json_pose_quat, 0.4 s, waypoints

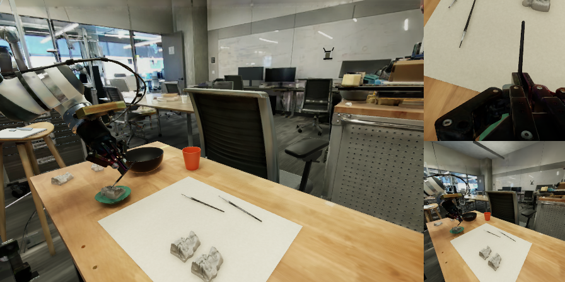R 477 103 124, 21 -66 -72, -95 -30 -1, 4. Camera 240 -468 387, 70 64 -31, 67 -74 -2
{"arm": {"position": [0.477, 0.103, 0.124], "rotation": [0.217, 0.747, -0.551, 0.302], "gripper": 0.004}}

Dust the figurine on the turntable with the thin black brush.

{"arm": {"position": [0.478, 0.090, 0.122], "rotation": [0.217, 0.738, -0.572, 0.287], "gripper": 0.000}}
